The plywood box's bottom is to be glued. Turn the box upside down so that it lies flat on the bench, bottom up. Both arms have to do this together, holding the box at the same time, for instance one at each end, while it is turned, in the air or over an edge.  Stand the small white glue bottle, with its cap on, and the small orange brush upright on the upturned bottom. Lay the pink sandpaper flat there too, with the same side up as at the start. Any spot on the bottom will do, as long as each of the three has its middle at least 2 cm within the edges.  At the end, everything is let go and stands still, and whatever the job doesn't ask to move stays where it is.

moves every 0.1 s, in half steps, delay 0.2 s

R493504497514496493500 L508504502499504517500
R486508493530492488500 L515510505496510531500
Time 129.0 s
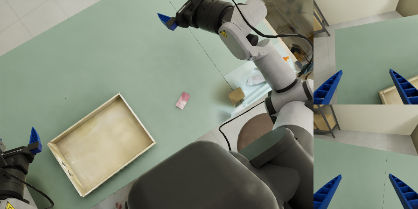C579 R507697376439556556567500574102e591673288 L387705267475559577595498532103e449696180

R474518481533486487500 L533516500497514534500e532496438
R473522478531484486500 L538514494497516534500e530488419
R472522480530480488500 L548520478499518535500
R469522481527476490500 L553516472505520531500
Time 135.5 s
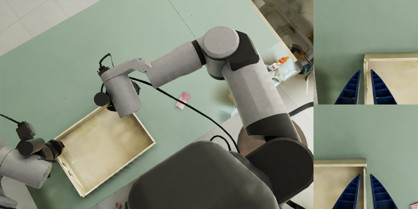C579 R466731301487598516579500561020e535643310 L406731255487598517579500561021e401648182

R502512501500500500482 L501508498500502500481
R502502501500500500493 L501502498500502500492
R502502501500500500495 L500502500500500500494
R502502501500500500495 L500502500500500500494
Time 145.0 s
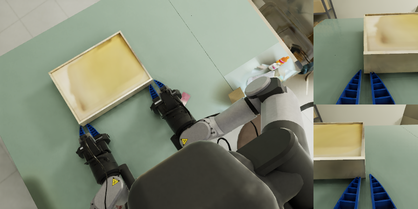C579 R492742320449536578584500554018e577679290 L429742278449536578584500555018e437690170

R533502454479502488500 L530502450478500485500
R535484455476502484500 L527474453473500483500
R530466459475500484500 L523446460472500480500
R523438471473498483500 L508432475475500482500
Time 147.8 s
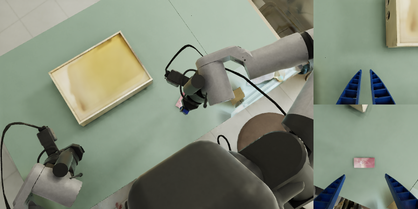C579 R526728302488599506549501587086e592630308 L421725256480593531584500555018e410667175

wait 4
R497520501
R493540501
R494562493
R493572492
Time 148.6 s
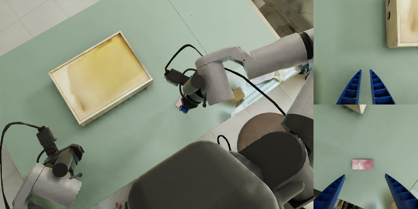C579 R525728303487599508549500587086e592631308 L421725255480593531584500555018e410666175

R497560492
R499542493
R499526497
R500518496
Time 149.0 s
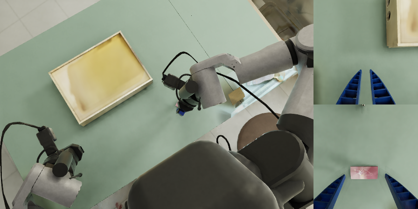C579 R524741303488599507549500587086e588639309 L421725255480593531584500555018e410666175

R499512497
R502510496
R502506496500500500460
R502504496500502500460
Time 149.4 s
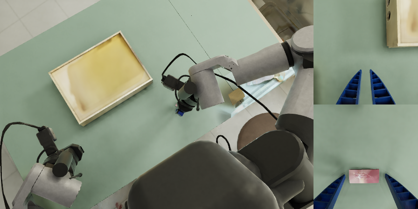C579 R523744303488599507550500587086e588642309 L421725255480593531584500555018e410666175

R500502496498500499460
R500502496498500499460
R500502496500500500460
R500502496500500500460
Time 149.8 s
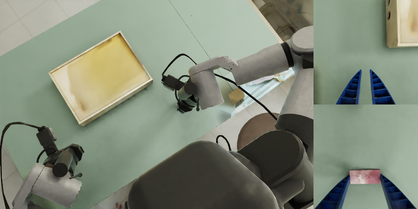C579 R523744303488599507550500586062e588642309 L421725255480593531584500555018e410666175

R502468496
R501436498
R493402510
R490390511
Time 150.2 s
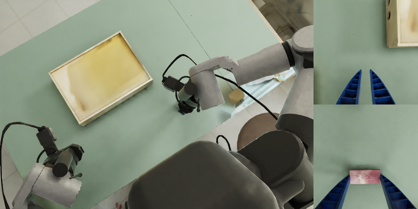C579 R524741301489599506551501586062e588640309 L421725255480593531584500555018e410666175

R468406516
R449430520
R459462512
R482486509
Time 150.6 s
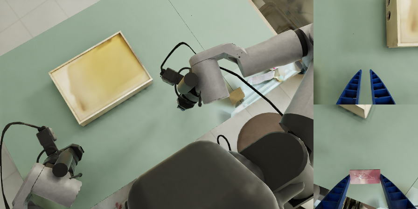C579 R521723302489599506550500586062e588630310 L421725255480593531584500555018e410666175

R500498504
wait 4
R487498505
R475498506
R452498508
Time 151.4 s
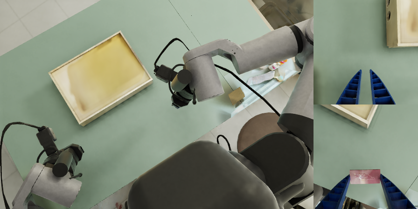C579 R517720303488599507550500587062e585630312 L421725255480593531584500555018e410666175

R437500512
R425498513
R425498513
R425498513
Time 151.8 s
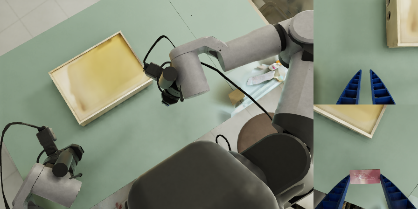C579 R508720305488599507550500586062e576633314 L421725255480593531584500555018e410666175

R425498513
R425498513
R425498513
R428498512
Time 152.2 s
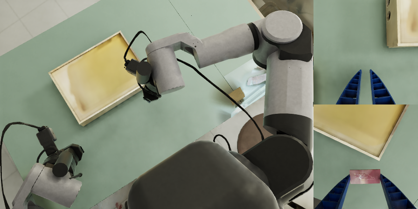C579 R493720308488599507550500586062e563637315 L421725255480593531584500555018e410666175

R428498512
R426498511
R425498513
R428500512
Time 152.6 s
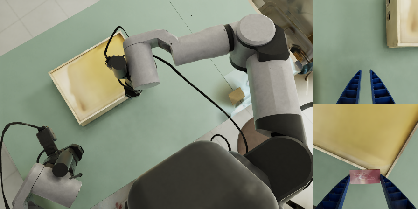C579 R479720311488599507550500586062e549639314 L421725255480593531584500555018e410666175

R430502513
R438518510
R445534509
R463540507
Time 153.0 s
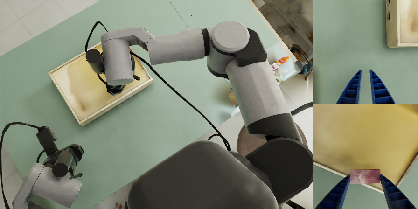C579 R465720313488599507550500587062e536641311 L421725255480593531584500555018e410666175

R478538505
R492526503
R500518500
R502508501500498500517
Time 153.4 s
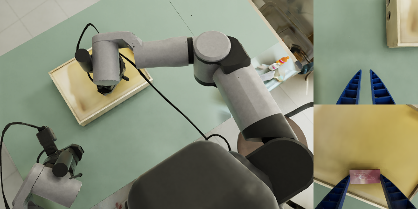C579 R458727314488599507550500586062e529644307 L421725255480593531584500555018e410666175

R500504500500498500517
R500502500500500500515
hold
hold
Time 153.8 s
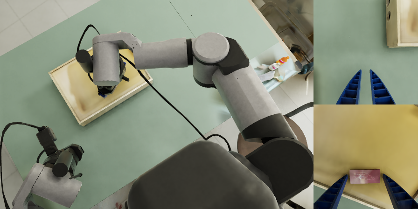C579 R458728314488599507550500587077e528645306 L421725255480593531584500555018e410666175

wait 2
R500474500
R500448500
R496412503
R498394504
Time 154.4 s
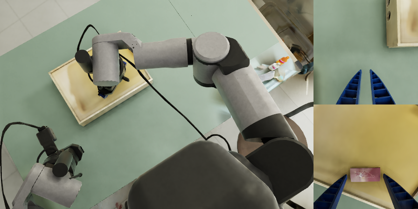C579 R458726314488599507550500587078e529643307 L421725255480593531584500555018e410666175

R496396505502500501474
R496410505502500501474e498466504
R496448503502500501484e499484502
R496480503
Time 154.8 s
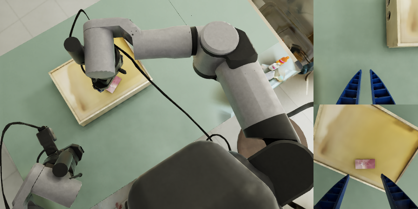C579 R458708314489599507550500587061e529635309 L421725255480593531584500555018e410666175

hold
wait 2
R518500504500506500500
R534502507500512500500
R557508511500520500500
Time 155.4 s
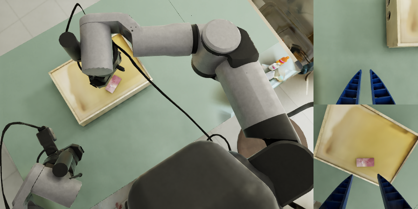C579 R458703314488599507551499586052e530634309 L421725255480593531584500555018e410666175

R567510512502524501500
R574510513503524499500
R573510510503522499500
R572510512502524501500
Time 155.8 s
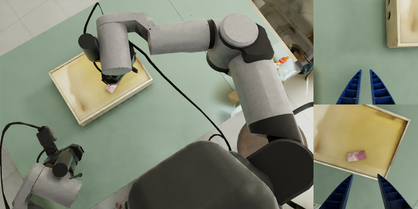C579 R467704316489599510561499579052e538634312 L421725255480593531584500555018e410666175

R574510513502524501500
R574510513502524501500e566488509
R572510512500524500500e566486505
R576512512501524498500
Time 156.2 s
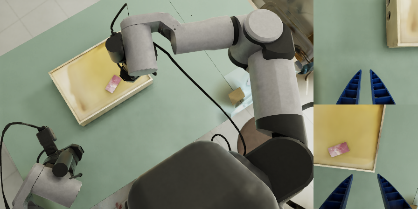C579 R484706319491599514576498565052e553635315 L421725255480593531584500555018e410666175

R574512511501524498500
R573510510502524501500
R572508512502526501500
R574510513503526499500
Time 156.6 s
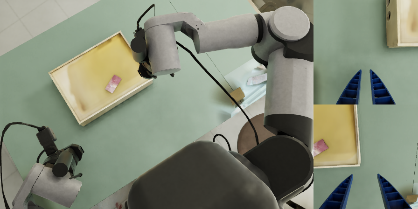C579 R498708322494599516586497550052e566633316 L421725255480593531584500555018e410666175

R574510513503524499500
R574510511502524501500
R574510513502526501500
R574510513501526498500
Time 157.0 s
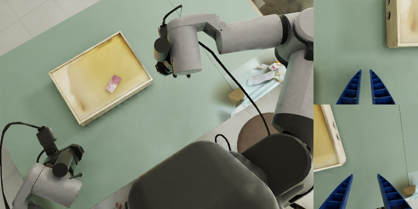C579 R513710324497598519594496534052e578630314 L421725255480593531584500555018e410666175

R572510512501524498500
R573510510502524501500
R574510511502526501500
R576510512503526499500
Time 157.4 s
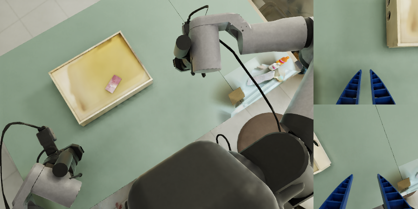C579 R527712327501598520599496516052e589626310 L421725255480593531584500555018e410666175

R574508513503526499500
R574510511501526498500
R577510510500526500500
R577512510500526500500
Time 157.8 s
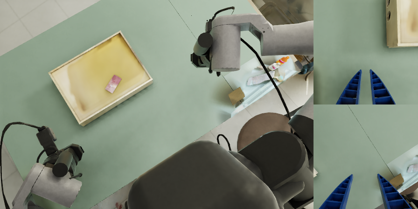C579 R542713330504598522600496498052e599621304 L421725255480593531584500555018e410666175

R579512511501526498500
R577512510501526498500
R578510508501526498500
R578510508501526498500
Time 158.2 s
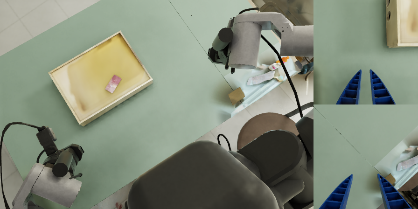C579 R554715332507597522598497482052e605615299 L421725255480593531584500555018e410666175

R577510510503528499500
R577510510503528499500
R577510510500526500500
R579510511500526500500
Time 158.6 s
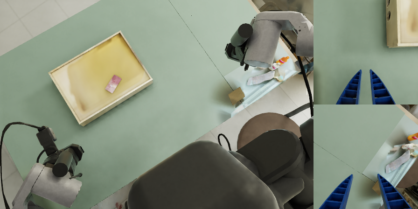C579 R571717335511597522593498462052e609608293 L421725255480593531584500555018e410666175

R581510512501526498500
R577510510501528498500
R576510512503528499500
R576510512503526499500
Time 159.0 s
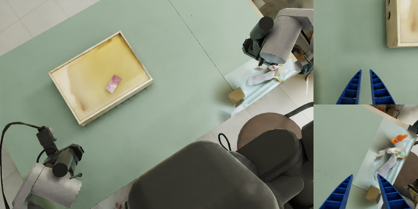C579 R584718337514597520585498448052e610605290 L421725255480593531584500555018e410666175

R578510508501526498500
R577510510501526498500
R574510511503524499500
R549506508503516499500
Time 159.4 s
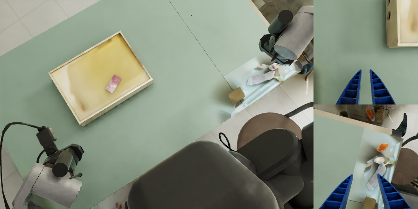C579 R600721340519597518573499431052e611603288 L421725255480593531584500555018e410666175

R540504504500514500500
R535504506500514500500
R539506505501512498500
R528506502500510500500
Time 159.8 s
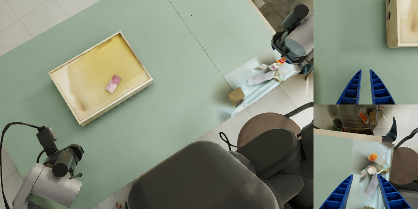C579 R610722341521596517564500423052e611603288 L421725255480593531584500555018e410666175

R520506500500508500500
R516504503
R513506502499506502500
R515504501500506500500
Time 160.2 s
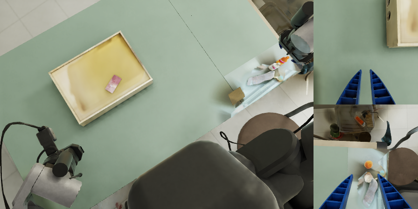C579 R615722342522596516559500419052e611604288 L421725255480593531584500555018e410666175

R515504501500506500500
R515504501
R513504502500504500500
R507504499
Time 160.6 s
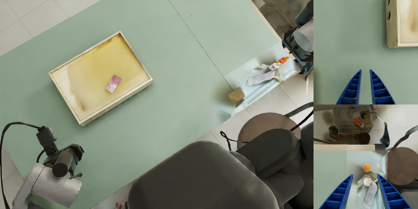C579 R618722343523596515556500417052e611604288 L421725255480593531584500555018e410666175

R501504498
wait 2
R493514492
R485526484
R491548487
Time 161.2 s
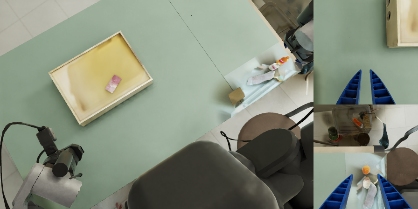C579 R619723343523596515555500416052e611605288 L421725255480593531584500555018e410666175

R500562496
R510562502
R514556504
R512542503
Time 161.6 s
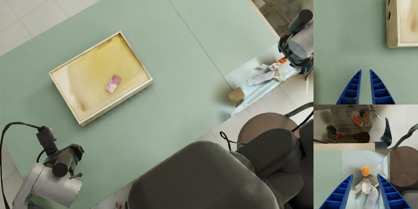C579 R618732342523596515555500416052e611611291 L421725255480593531584500555018e410666175

R508530502
R504514502500500500460
R502504501500500500460
R501500498500500500461
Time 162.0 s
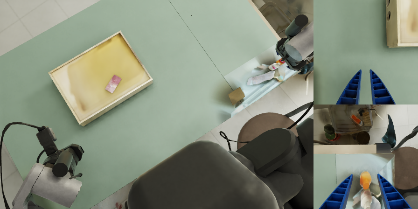C579 R620740343523596515554500416046e610617293 L421725255480593531584500555018e410666175

R501500498500500500478
R500502500500500500478
R500502500500500500478
R501468498
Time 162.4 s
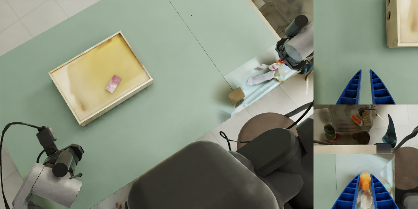C579 R620740343523596515554500416023e611616293 L421725255480593531584500555018e410666175

R501434498
R499402506
R491390509
R470408508
R450430507
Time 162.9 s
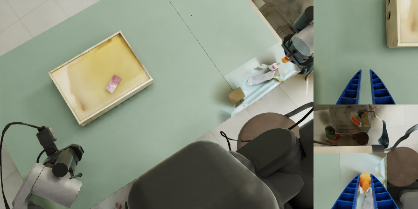C579 R620727341523596514554499416023e611608290 L421725255480593531584500555018e410666175

R458466504
R486484507
R499496502
hold
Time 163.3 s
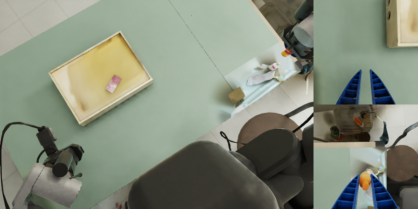C579 R614715342523596515554500416023e611601286 L421725255480593531584500555018e410666175

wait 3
R486498502500498500490
R473500501500496500490
R448500502499490502490
R431502501499486502490
R420502502501484503490
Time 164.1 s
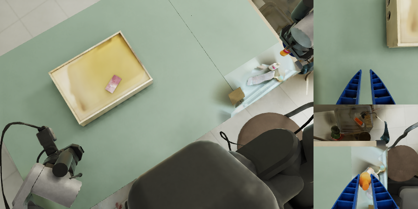C579 R611715342523596515556500417023e611601286 L421725255480593531584500555018e410666175

R419502499499484502490
R419502499499484502490
R417500503501482503490
R420500502501482503490
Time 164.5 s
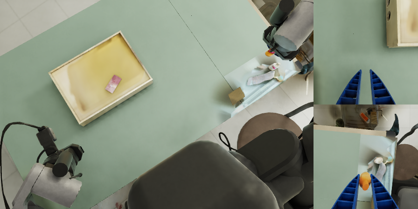C579 R597715342522596517564499423023e610603288 L421725255480593531584500555018e410666175

R420502500499484502490
R419502499500484500490
R418500501499484502490
R418500501499484502490
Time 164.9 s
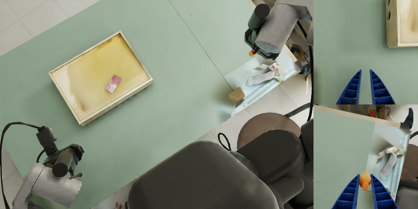C579 R582715342520596520572500431023e609608292 L421725255480593531584500555018e410666175

R420500502501484503490
R417500498501484503490
R420500500499484502490
R418500501499484502490
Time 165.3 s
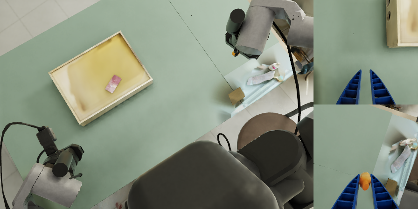C579 R567715342517596522579500439023e605614298 L421725255480593531584500555018e410666175

R420500502502484501490
R418500501501484503490e464548529
R419500499499484502490e460548528
R421502498499484502490
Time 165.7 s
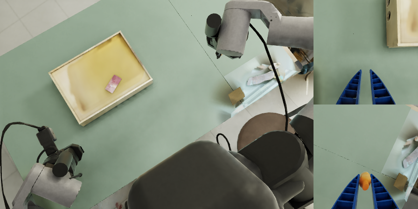C579 R552715342515596524585500448023e599622304 L421725255480593531584500555018e410666175

R421500498499484502490
R420500500500484500490
R420500500500484500490
R421502498499484502490
